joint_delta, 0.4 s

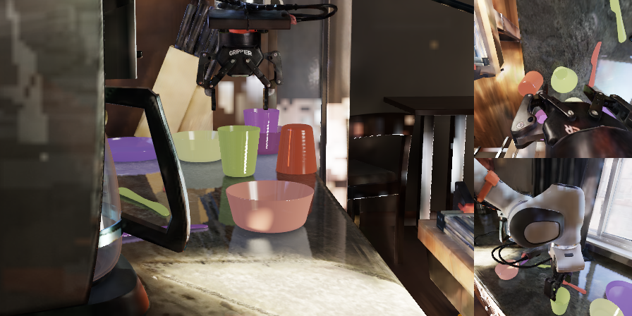R joints -22 -2 -6 -133 -1 132 59, 448 -242 116, 0 1 -100, 100 5 0, 89. Camera 479 1007 271, -2 -98 -19, -100 2 0

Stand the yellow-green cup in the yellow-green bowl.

R500524503490503533501499
